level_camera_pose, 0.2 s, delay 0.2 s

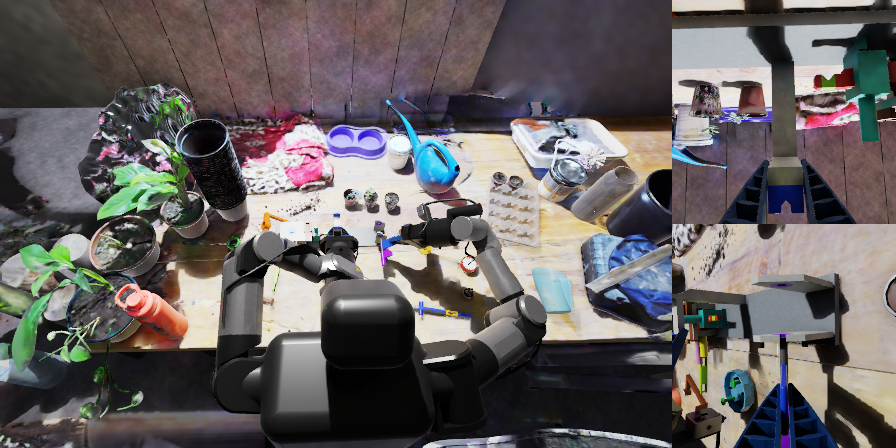R 200 1059 556, -69 68 24, 71 71 2, 5. L 12 1037 590, -3 50 86, -100 0 -4, 24. Camera 1154, 1 86 51, 100 -1 0
R550765389431568524571571502005 L503759397497550586400500496024

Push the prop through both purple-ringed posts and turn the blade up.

R550765392431568524571571502000 L503759397497550586400500496000
